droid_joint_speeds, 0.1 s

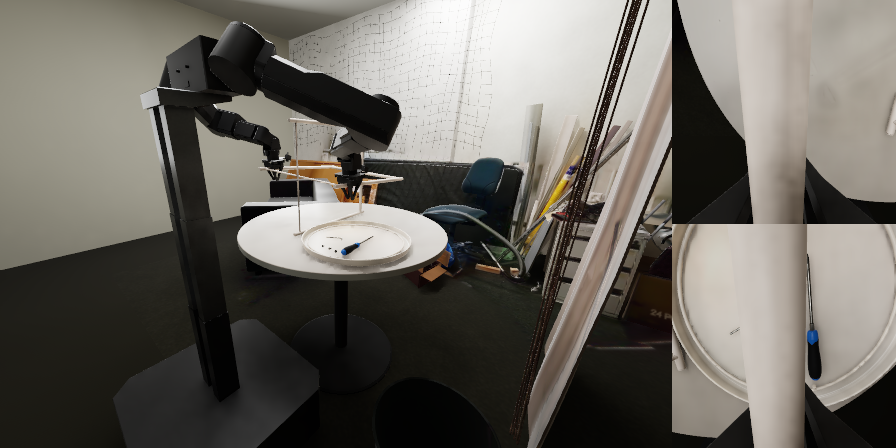R joints -53 48 82 -108 -83 -59 59, 385 -240 198, 11 3 -99, -1 -100 -3, 20. L joints 65 -47 -93 114 92 68 -56, 376 231 227, 8 3 -100, 0 -100 -3, 24. Camera -384 -854 409, 71 63 -31, 67 -75 0

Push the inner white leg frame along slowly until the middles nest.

[-0.10, 0.01, 0.09, -0.08, 0.06, -0.07, 0.13, 0.81, -0.14, -0.02, 0.08, -0.08, 0.01, -0.08, 0.11, 0.76]
